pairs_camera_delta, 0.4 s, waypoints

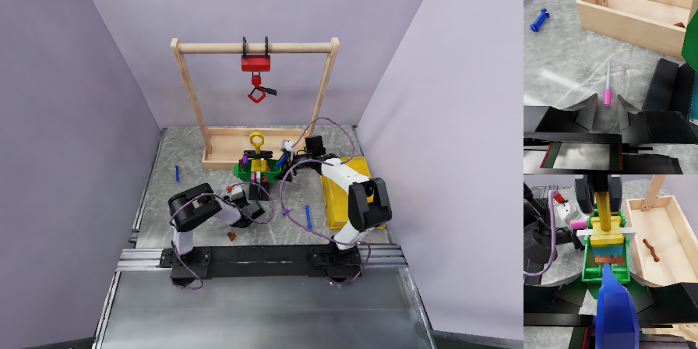R 68 -20 949, -93 11 36, 11 -84 53, 70. L -134 113 1046, -36 -57 74, 92 -33 20, 43. Camera 968, 0 -53 -85

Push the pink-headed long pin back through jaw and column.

R: position x=-5 y=-1 z=+5 rotation rx=+0.1 ry=-1.6 rz=-3.2 grip=-41 | L: position x=+1 y=-1 z=+0 rotation rx=+0.4 ry=-0.2 rz=+0.0 grip=+1
